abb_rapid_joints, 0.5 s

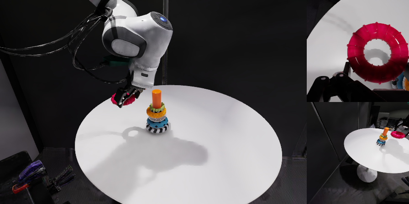R joints 9 16 -16 -122 42 123 49, 543 42 187, -4 50 -87, 99 12 2, 85. Camera 175 -494 537, 60 64 -48, 72 -69 -2
MoveAbsJ [8.6,16.4,-15.5,-122.2,42.0,123.3,49.0], vmax, fine, tool0;
g_MoveTo 84.8;

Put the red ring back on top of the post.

MoveAbsJ [5.3,28.9,-17.1,-94.2,37.6,107.6,57.4], vmax, fine, tool0;
g_MoveTo 63.5;
